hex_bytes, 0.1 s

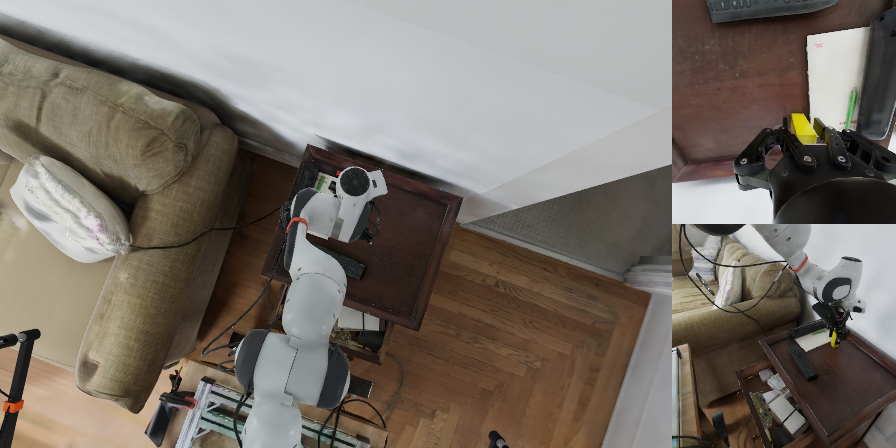R 45 1425 184, 0 100 0, -88 0 48, 51. Camera 1470, 0 100 8, 100 0 0

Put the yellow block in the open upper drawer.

8008008008008008006F8
